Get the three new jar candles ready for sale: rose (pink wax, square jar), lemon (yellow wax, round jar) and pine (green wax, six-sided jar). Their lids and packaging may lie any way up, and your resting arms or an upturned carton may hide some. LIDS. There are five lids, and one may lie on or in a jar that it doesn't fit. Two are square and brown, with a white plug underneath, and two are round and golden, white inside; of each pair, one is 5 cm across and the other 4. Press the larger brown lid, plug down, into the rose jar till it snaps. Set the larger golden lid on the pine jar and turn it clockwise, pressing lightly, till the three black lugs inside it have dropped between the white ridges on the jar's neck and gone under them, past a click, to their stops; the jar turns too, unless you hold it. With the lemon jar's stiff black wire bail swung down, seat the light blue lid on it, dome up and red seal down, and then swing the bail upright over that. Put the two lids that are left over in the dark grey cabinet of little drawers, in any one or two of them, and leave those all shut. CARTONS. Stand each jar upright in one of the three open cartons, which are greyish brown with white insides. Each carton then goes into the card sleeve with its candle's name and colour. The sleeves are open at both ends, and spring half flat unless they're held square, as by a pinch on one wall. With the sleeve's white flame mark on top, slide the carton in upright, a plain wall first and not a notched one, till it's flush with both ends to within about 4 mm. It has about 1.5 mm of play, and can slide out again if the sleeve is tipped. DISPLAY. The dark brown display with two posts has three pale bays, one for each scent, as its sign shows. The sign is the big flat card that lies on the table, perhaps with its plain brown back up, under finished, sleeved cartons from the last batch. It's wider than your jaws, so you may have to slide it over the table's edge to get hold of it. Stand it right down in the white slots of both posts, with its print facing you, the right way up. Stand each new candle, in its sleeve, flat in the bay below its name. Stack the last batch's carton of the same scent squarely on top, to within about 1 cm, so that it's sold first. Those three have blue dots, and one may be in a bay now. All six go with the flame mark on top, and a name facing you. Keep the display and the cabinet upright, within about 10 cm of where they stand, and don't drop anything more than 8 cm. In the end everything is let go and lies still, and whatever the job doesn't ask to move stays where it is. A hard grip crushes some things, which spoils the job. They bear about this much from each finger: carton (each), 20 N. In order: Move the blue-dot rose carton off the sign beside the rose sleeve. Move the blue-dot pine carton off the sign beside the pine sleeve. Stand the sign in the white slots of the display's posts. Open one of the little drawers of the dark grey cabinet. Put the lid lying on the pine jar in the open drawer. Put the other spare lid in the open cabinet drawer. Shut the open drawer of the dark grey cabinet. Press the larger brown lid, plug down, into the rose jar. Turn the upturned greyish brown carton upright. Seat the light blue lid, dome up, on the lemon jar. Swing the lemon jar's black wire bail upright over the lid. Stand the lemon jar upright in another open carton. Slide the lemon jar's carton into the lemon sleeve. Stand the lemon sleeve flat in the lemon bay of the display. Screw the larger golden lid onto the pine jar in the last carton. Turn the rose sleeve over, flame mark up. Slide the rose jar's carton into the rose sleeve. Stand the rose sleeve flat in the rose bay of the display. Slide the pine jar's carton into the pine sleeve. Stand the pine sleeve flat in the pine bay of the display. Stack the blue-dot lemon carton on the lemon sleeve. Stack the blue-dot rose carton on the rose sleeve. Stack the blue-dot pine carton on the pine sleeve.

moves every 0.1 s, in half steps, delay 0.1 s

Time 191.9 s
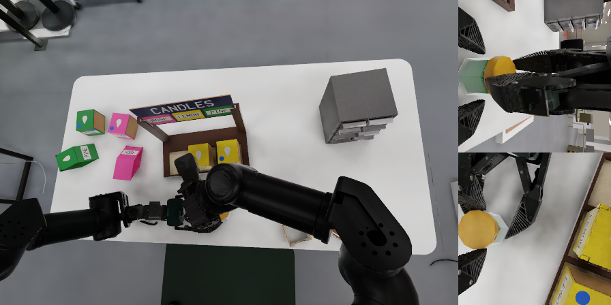C574 R462704257500600500590500544053e535613236 L465712256596527503503500400063e360628232

R502472498 L436456500
R502446504500498500490e507458511 L420444501498492504515
R503426508502494500490e509444513 L413436498499484506515
R521408506504478500490 L405430497497472510512
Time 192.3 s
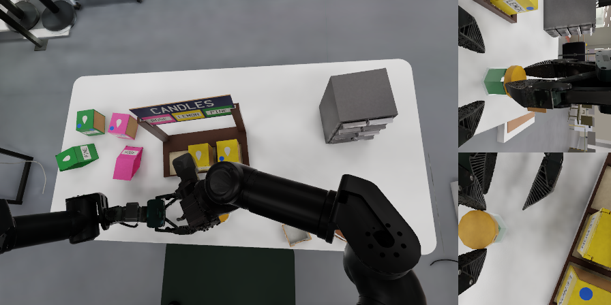C574 R463698256500600498590501544053e536609237 L451704255595530506507499400069e348619229

R538398496502462500490 L399428495495464514506
R552414497504450502490 L399422491493462515500
R558432497504442502490 L399420495495462514500
R569460487502434500490e523464492 L401422497497462512500
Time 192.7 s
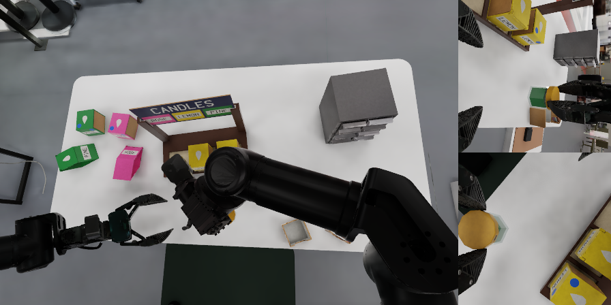C574 R471681253501600498573501569053e540598237 L430692253587541527530498405078e328601212

R571476487504430500490e525488486 L412430502499464510500
R544488494504460500490 L446442507500474504500
R541494488500458502490 L446446525504466500500
R563496482500436502490 L426458529506460503500
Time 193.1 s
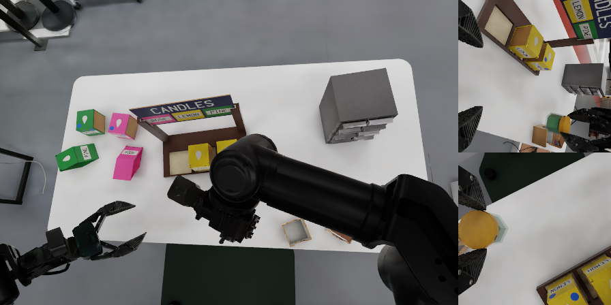C574 R482678250501600499541500591053e545594235 L414682252576549543550498414078e317600173

R589488482504416498490e581418438 L419484532506454501500
R604486478504400498490e603380404 L423502539510452499500
R618480469502384498490e620364366 L432530547513450493500e521544466
R632470453500366496490e634368325 L439550554515448491500e527574483
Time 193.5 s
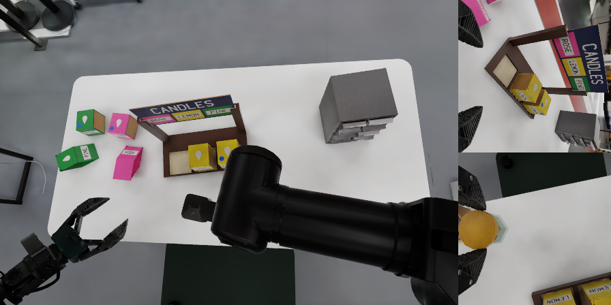C574 R490681251499600502518498598053e552587229 L399679260557545569576504435078e321606154

R644460428495348492490e642396284 L446566563517446488500
R655454399491332485490e648450241 L452566571521448486500
R647464380488342479490e630492255 L462564566521452486500
R642480368489354471490e606528277 L466554561519456486500
